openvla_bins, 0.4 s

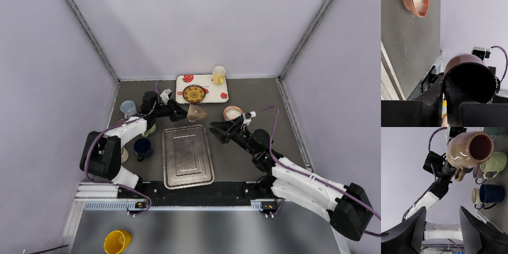R 96 -4 671, -71 -61 35, 2 48 88, 49. L -12 -64 783, 92 -16 36, 23 -51 -83, 5. Camera 852, -4 -48 -88

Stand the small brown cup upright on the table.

135 130 118 133 124 131 144 103 114 145 133 78 157 0
